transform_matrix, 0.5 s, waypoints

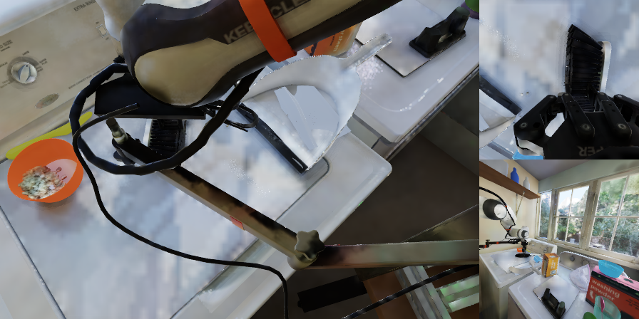R 594 -405 62, 3 -1 -100, 96 -29 3, 28. Camera 566 -62 533, -13 -44 -89, -96 28 0
matrix: 0.286 0.958 0.032 0.594 0.958 -0.286 -0.010 -0.405 0.000 0.034 -0.999 0.062; gripper: 0.028

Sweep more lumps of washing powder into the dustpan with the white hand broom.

matrix: 0.287 0.957 0.032 0.594 0.958 -0.287 -0.011 -0.405 -0.001 0.034 -0.999 0.062; gripper: 0.037
